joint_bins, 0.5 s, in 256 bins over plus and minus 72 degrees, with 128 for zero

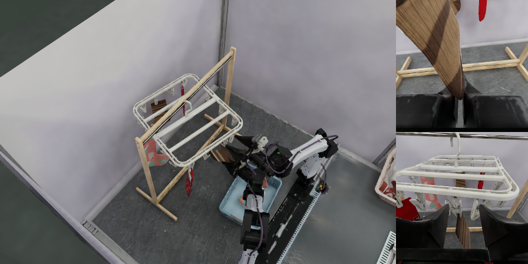R joints 65 87 82 40 66 -35, 305 -34 463, 97 -7 23, -9 -100 4, 54. L joints -64 109 63 53 -58 9, 342 -62 215, 99 -10 5, -9 -99 -6, 4. Camera 0 612 1563, 33 -45 -83, -80 -59 0

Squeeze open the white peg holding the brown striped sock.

128 129 129 128 128 128 164 128 123 122 130 129 128 0
